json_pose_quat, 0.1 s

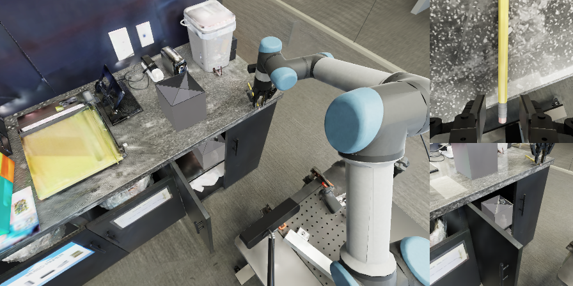R 726 -82 27, -1 0 -100, -34 -94 0, 28. Camera 201 475 812, 47 -29 -83, -53 -85 -1
{"arm": {"position": [0.726, -0.082, 0.027], "rotation": [0.001, 0.985, -0.172, -0.005], "gripper": 0.028}}

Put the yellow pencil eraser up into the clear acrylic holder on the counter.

{"arm": {"position": [0.729, -0.084, 0.025], "rotation": [0.001, 0.985, -0.173, -0.002]}}
